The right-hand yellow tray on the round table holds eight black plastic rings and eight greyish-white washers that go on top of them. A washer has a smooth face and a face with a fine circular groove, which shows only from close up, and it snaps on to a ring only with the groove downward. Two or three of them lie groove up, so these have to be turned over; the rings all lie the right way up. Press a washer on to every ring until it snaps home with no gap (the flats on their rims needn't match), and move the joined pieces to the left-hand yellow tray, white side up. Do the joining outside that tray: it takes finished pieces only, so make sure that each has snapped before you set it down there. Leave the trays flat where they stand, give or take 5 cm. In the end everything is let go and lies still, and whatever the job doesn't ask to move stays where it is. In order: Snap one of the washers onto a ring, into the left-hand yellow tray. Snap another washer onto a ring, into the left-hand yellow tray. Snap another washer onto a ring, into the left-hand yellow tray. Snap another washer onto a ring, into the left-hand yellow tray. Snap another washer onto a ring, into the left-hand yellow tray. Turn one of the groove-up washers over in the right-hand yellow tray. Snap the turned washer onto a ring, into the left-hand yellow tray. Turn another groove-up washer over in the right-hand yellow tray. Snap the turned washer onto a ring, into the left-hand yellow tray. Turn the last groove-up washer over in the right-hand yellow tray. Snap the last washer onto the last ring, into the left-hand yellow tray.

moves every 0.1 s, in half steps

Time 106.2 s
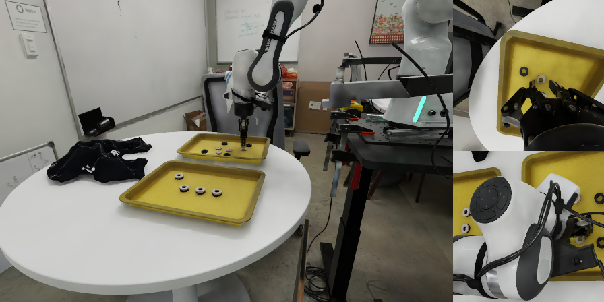C521 R516581474501600500495500400038e578423454

R505492498
R504492497
R502490496
R501490498
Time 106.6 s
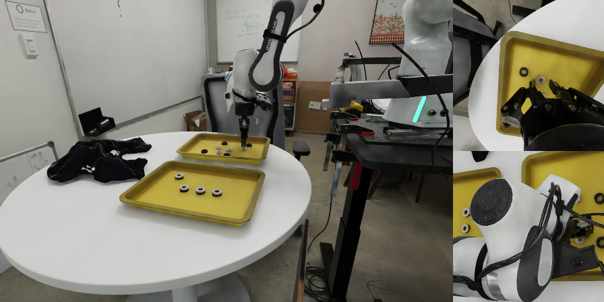C521 R517580474500600500495500400038e578423455

R501494498
hold
hold
hold
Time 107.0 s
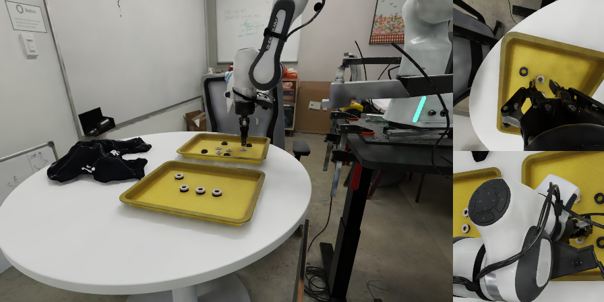C521 R517580474500600500495500400038e578422455

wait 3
R497510501
R493518501499502502500
R492520502
R492526502
R492532502
R489530503
R487532502
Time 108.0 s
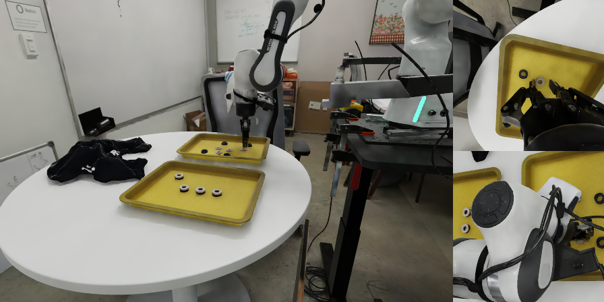C521 R518581473501600500495500400038e578423455

R487530502
R487530502501502503500
R487528502
R485526503
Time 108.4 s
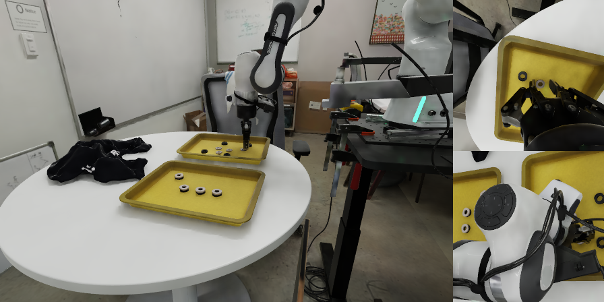C521 R519583473502600499495499400038e577424455

R482524504
R482522504
R482520504
R482520504
R482518504
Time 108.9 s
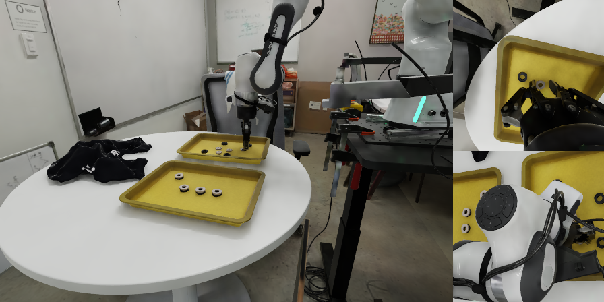C521 R519584473502600499495500400038e577425455

R480518503
R485518503
R488514501
R493508501
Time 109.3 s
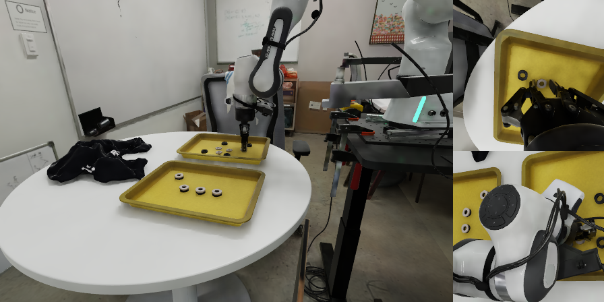C521 R517586474500600500494500400039e576427455

hold
hold
hold
hold
hold
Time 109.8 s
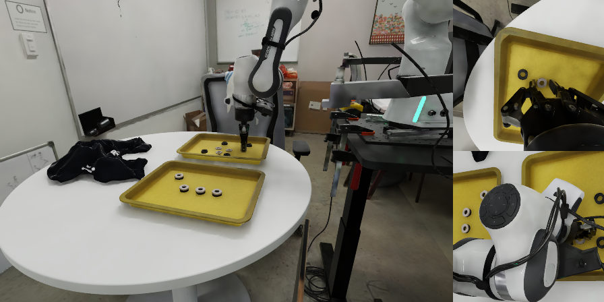C521 R517586474500600500494500400039e576427455

R501500498500500500462
R501500498500500500462
R502500496500500500465
R506498494499500497475
